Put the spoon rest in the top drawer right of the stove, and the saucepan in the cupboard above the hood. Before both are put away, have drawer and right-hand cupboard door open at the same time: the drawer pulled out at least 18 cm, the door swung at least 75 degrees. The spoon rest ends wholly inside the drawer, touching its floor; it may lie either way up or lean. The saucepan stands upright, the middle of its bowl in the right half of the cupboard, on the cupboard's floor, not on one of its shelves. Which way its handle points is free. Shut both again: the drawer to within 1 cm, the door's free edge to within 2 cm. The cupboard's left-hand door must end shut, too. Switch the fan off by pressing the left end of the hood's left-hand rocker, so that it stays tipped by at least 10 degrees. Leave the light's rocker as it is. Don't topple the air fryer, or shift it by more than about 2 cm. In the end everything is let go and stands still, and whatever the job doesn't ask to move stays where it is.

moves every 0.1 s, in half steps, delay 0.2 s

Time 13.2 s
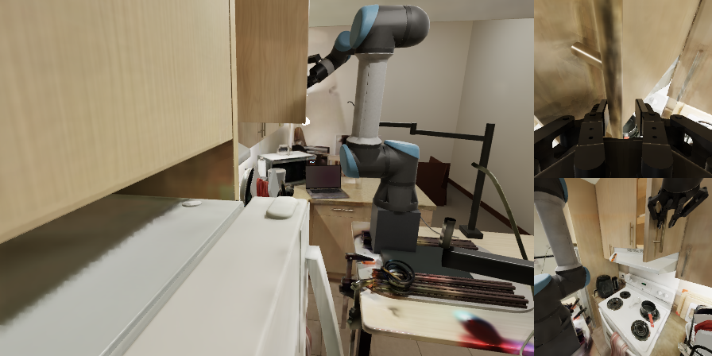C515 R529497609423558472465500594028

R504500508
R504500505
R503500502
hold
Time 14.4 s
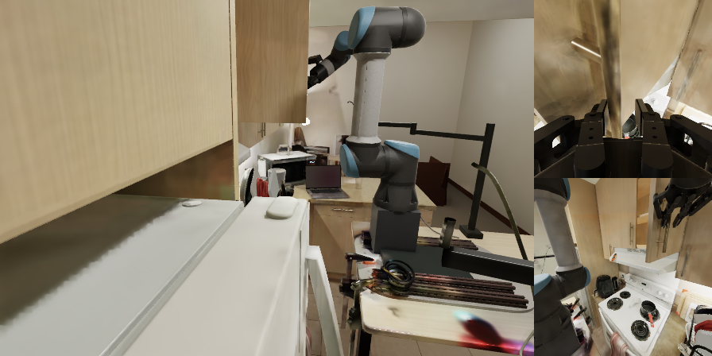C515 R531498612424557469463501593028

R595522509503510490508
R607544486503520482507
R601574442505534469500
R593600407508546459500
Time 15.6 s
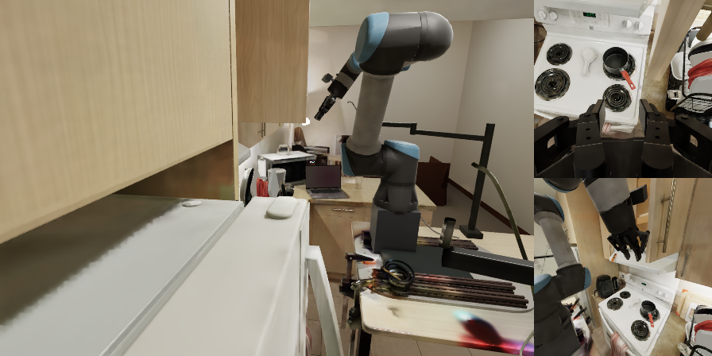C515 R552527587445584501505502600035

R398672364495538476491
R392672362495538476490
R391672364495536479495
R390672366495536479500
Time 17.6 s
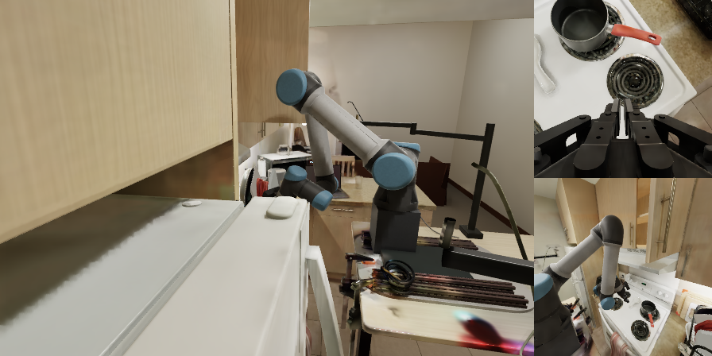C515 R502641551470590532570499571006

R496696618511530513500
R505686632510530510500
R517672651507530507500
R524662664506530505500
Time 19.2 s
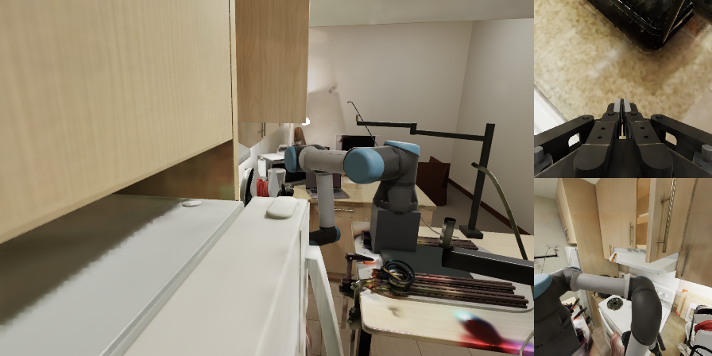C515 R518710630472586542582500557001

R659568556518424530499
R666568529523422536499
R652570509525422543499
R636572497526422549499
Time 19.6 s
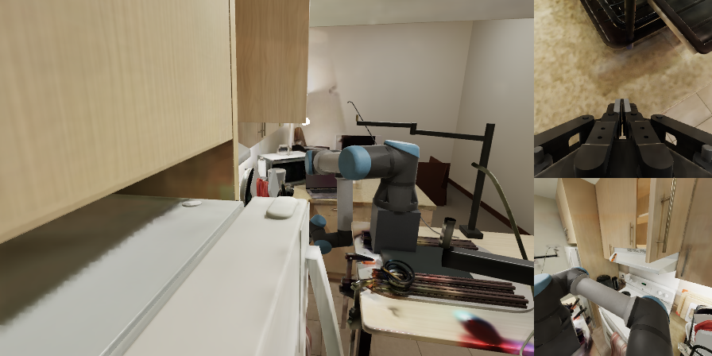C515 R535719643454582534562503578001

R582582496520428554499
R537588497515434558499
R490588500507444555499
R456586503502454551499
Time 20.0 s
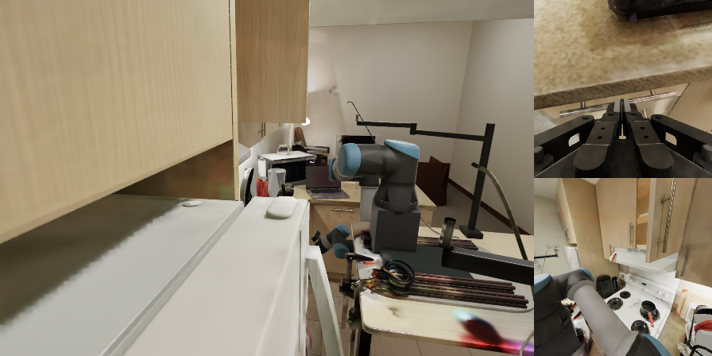C515 R551728643431569521533504594001

R449570502499466542499
R452556502498474533499
R463538500498484520499
R475524497498490513499
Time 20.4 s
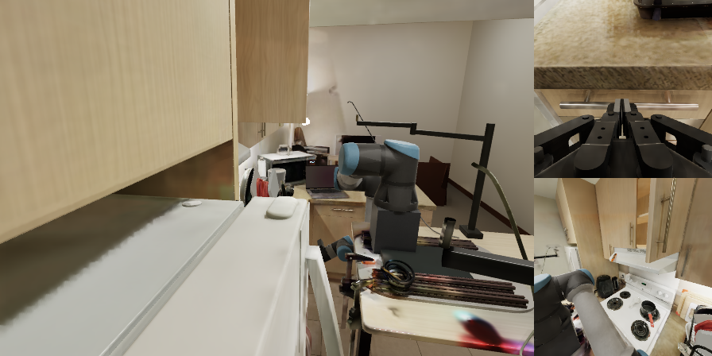C515 R549738644415553506511507599001

R484514495500494507499
R489508495
R492504494
R492502494
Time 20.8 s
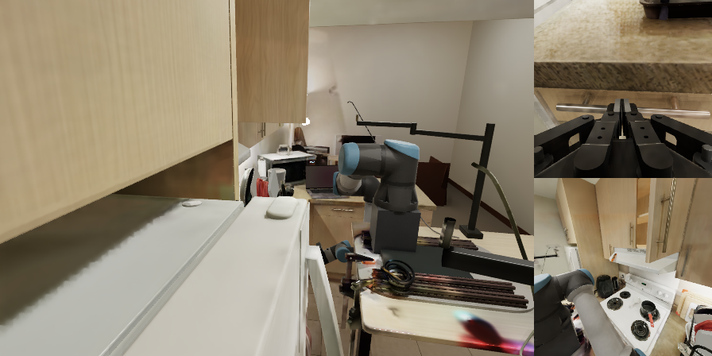C515 R546742645412547501506508600001

R494502495
R495502496
hold
hold
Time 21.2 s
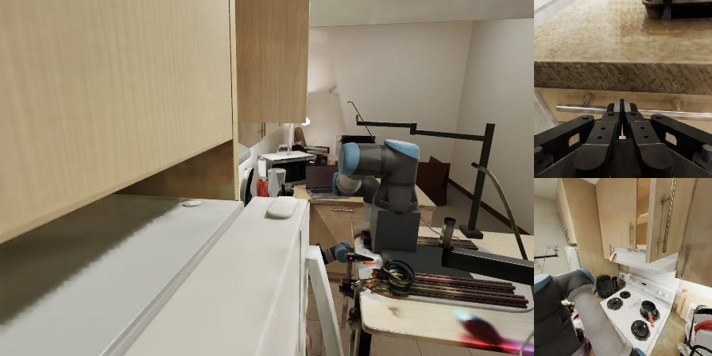C515 R545742644411546501505508600001

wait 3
R499500502
R494502501
R486508499
R477514498
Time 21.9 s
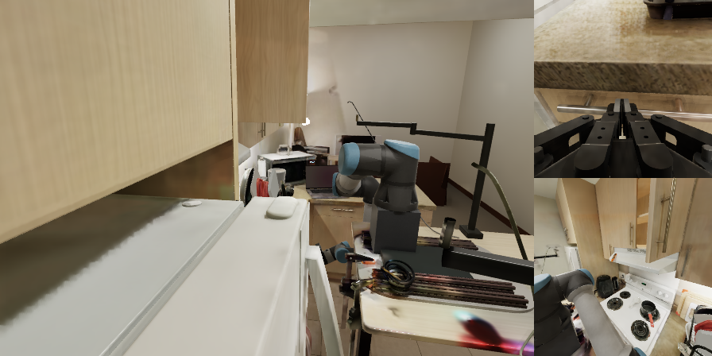C515 R545742644411546501505508600001

R467518498
R461522499
R457524498
R456524500
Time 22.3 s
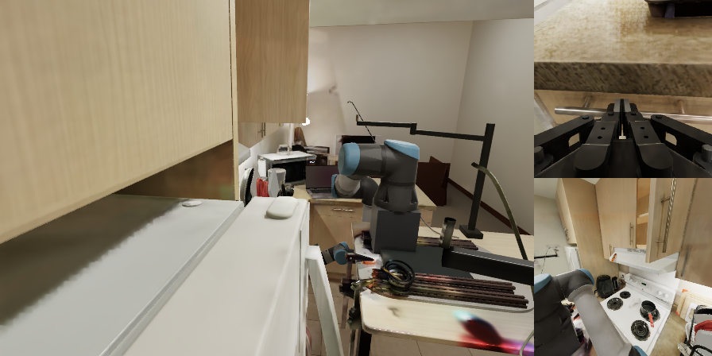C515 R542744644411546501505508600001

R458522499
R463520500
R471516499
R478512499
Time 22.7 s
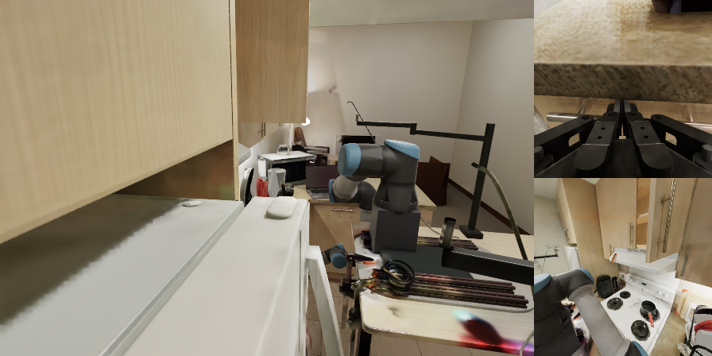C515 R537747644411546501505508600001

R486508499
R491504499
R497502500
R503500500498500499499
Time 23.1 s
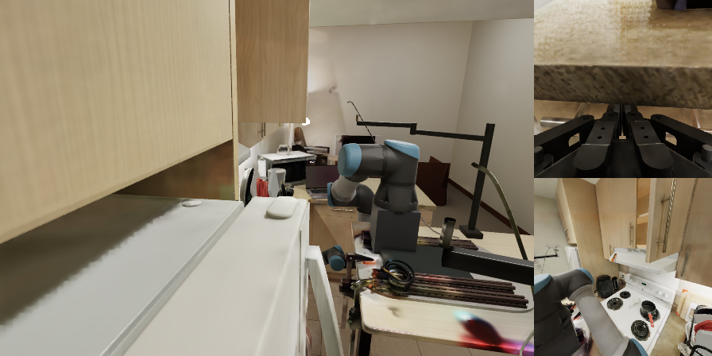C515 R534748644411546501505508600001

R508500499497500493499
R513500499496500485499
R517500500496500475499
R522498501493500465499
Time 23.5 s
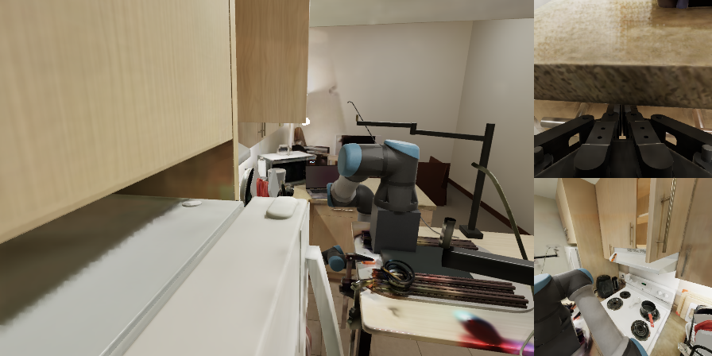C515 R535749643412547500505509599001

R526498502492500457499
R529498501491500451499
R536498499490500449499
R543500499490500449499
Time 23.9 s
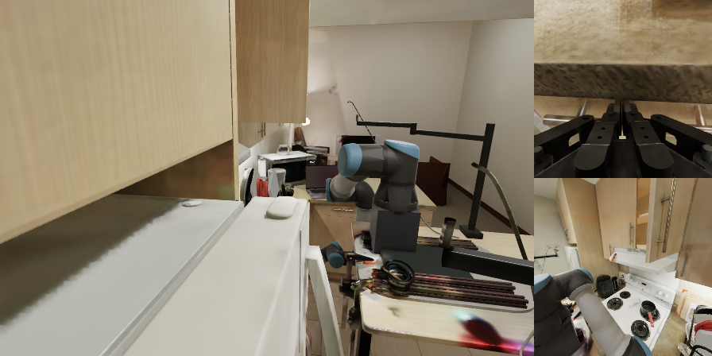C515 R536749643418558499506510599001

R565500493492500457499
R587500489494500464499
R617500481496500475499
R645500477497500483499
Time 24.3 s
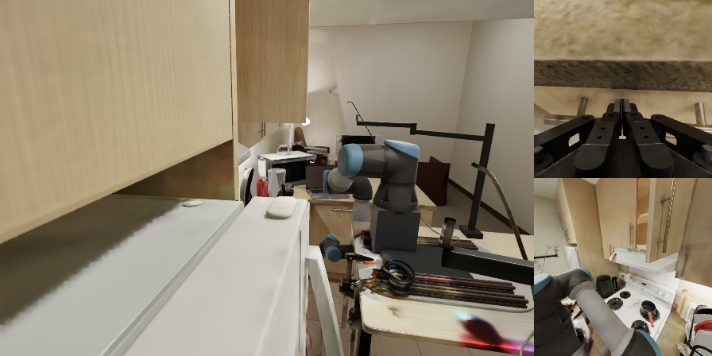C515 R541749642431573496508513599001

R669498472498500489499
R684498468499500494499
R692498467
R696496465
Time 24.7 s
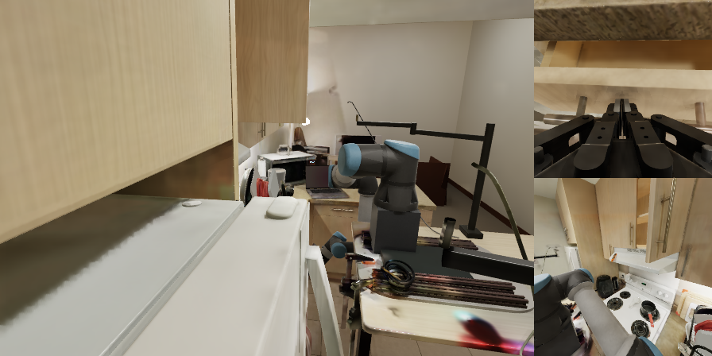C515 R559750638438578495509514599001

R688496466
R678496469
R646496475
R617496481
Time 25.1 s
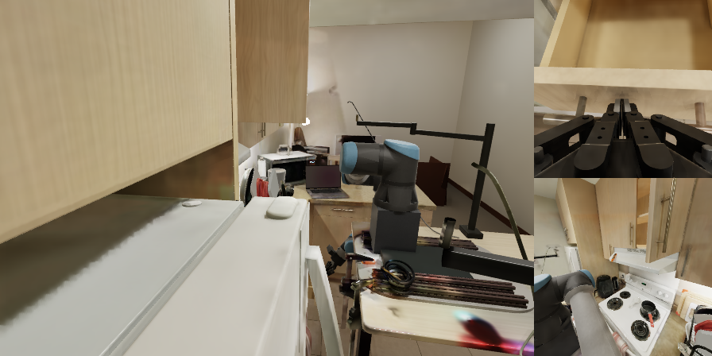C515 R578750634438578495509514599001

R580496489
R551496495
R530496500
R518496503
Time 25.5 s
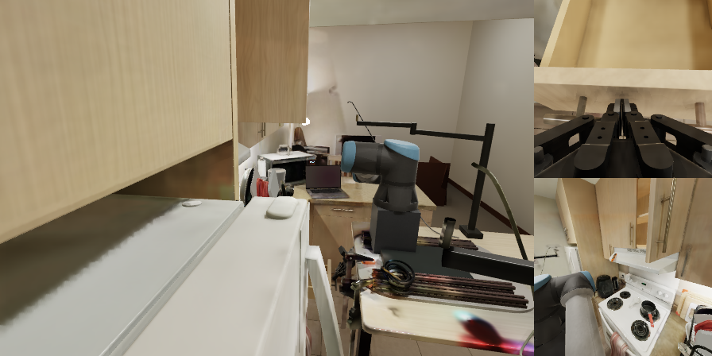C515 R593750631438578495509514599001

R512496504
R509496504
R509496504
R509496504
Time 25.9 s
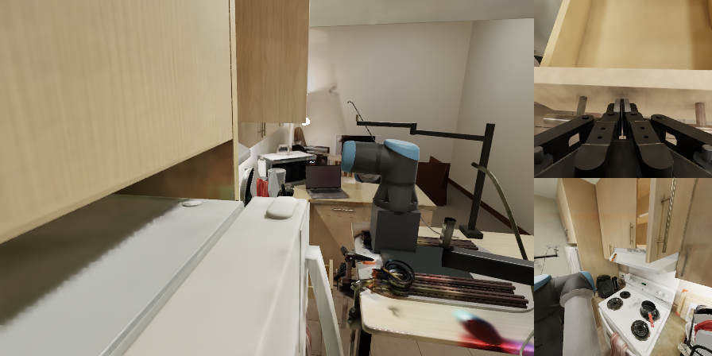C515 R594750631438578495509514599001

R514488505
R518480506
R534454507
R546430511
R518410526505514494514
R483396540507528490500
R430392558513546485508
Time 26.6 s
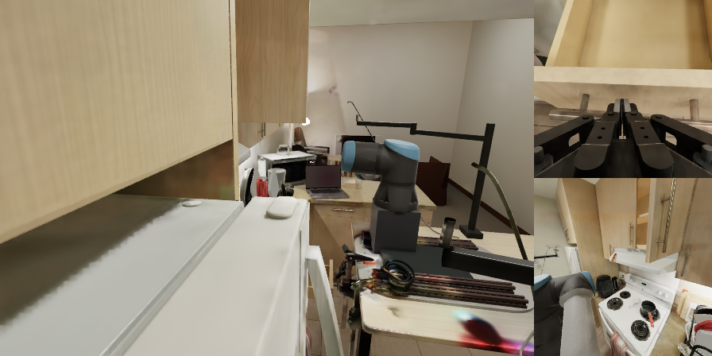C515 R597746631438578495509514599001

R384390571516562482508
R344394572515574479504
R317398568512582477500
R298408551505588476519
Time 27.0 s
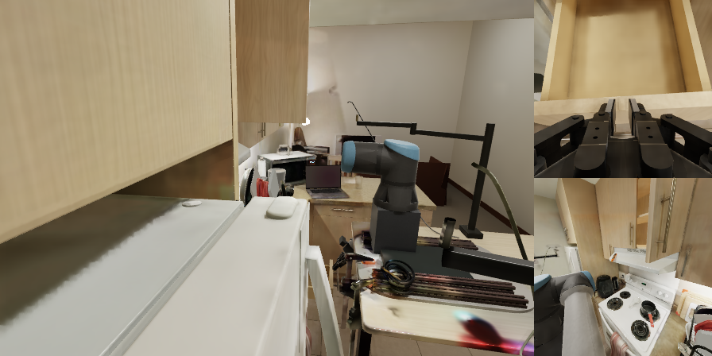C515 R591735637443582507526509596012

R285418534496594478518
R276424515492596480521
R270426503491598481520
R272418480495596486521
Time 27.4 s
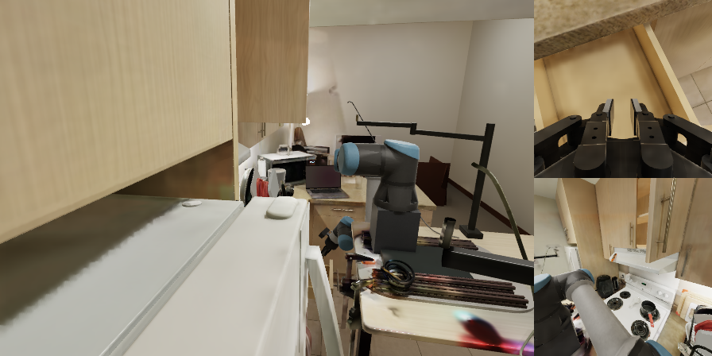C515 R569725643458587525556503583023

R276408461501592491521
R291392434511582498521
R307380412520572502520
R328370390531560508520
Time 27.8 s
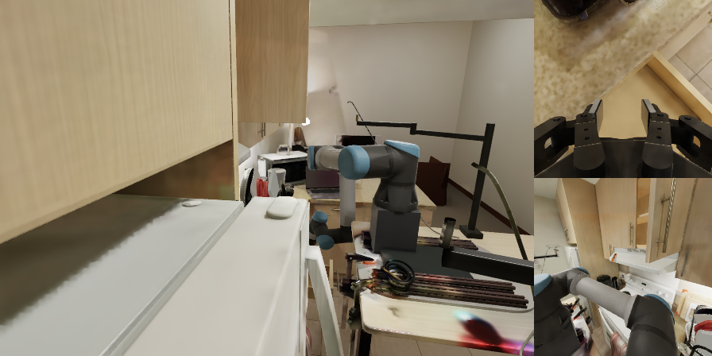C515 R540716641478591536585500552049

R346362376536552511519
R356358365541546512519
R362358360542542513518
R361368354543542512517
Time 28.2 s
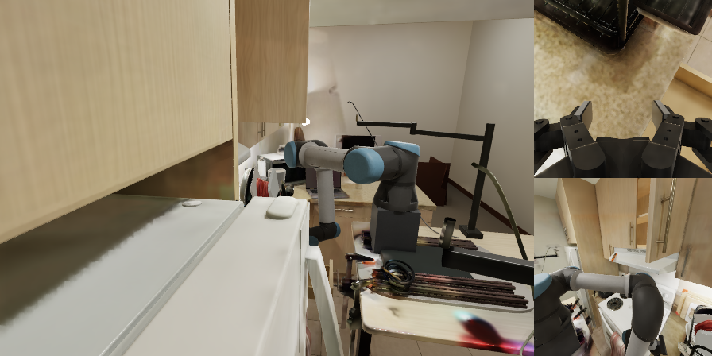C515 R520701627487585551596498529068

R357378349542542511516
R351398345539542508507
R344414340537542507507
R339436341532542504500
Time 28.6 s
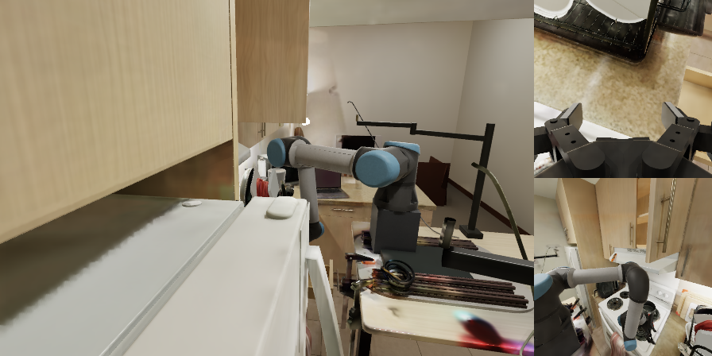C515 R503687610494575566599498511085

R333454342530542502500
R328474348523542502500
R327488354519542501500
R326508366512540501500
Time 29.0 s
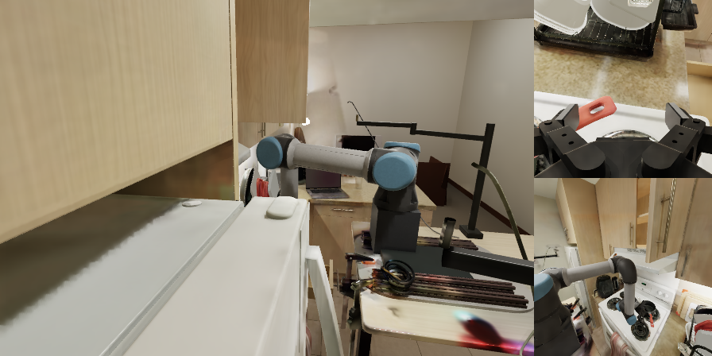C515 R484682591506566575600499493085

R327520377506538502500
R338530392502534501500
R353536403499530502500
R385534424497524500500
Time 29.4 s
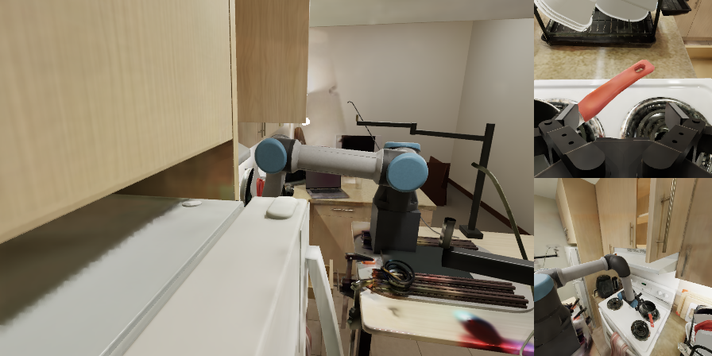C515 R466683577517563576598500478085

R412528441497518500500
R444518462497512500500
R466512478498508499500
R484506488
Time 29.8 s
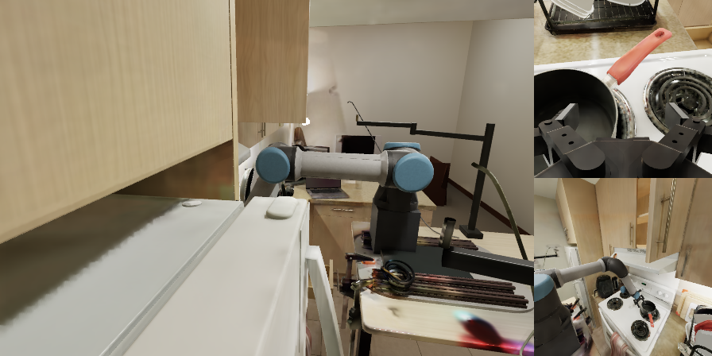C515 R451687567524564573595500468085

R492504494
R498502496
hold
hold
